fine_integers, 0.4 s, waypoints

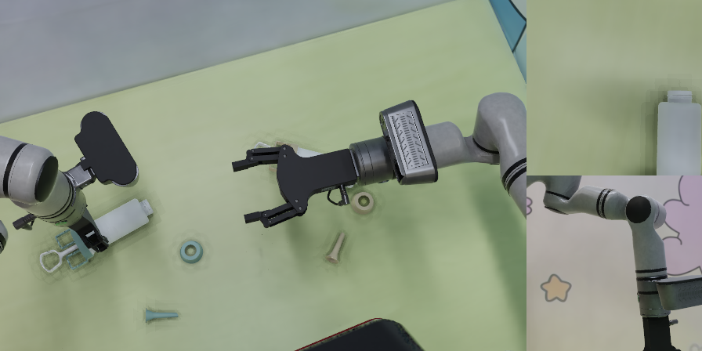R 327 -23 211, 16 99 -2, 99 -16 -1, 62. L 407 198 74, 5 0 -100, -98 -17 -5, 56. Camera 125 43 1007, 26 -11 -96, -39 -92 0
32716,-2296,21079,-13476,-11334,-13147,6200,40657,19759,7407,-23774,19990,-594,5625

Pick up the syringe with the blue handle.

32486,-1909,21667,-13103,-11400,-13095,6200,40538,19676,7377,-23653,20405,-282,5518
